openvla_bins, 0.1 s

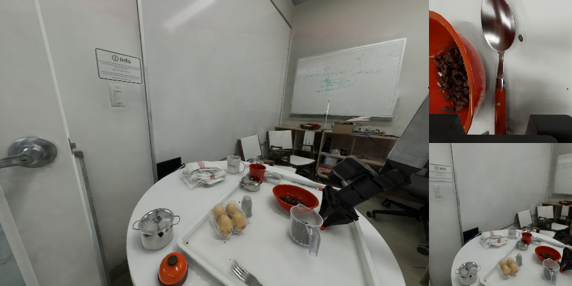R 369 268 490, -44 71 54, 78 60 -16, 24. Camera 400, 2 -97 -25

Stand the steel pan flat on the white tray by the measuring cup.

128 125 127 129 127 130 86
